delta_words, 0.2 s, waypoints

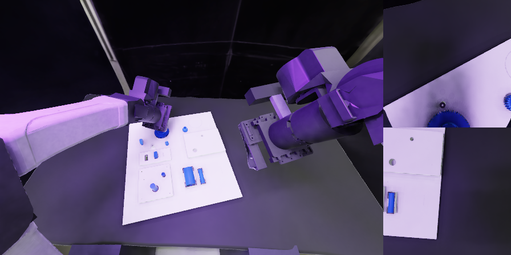R 183 325 126, -8 96 28, 96 -1 28, 74. L -128 471 327, 17 83 54, 95 0 -30, 45. Camera 510, 0 82 57, 100 0 0

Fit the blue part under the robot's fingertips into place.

R right 0 L right 5 up 26 near 4 tipnear 1 cw 1 tipleft 1 close 1
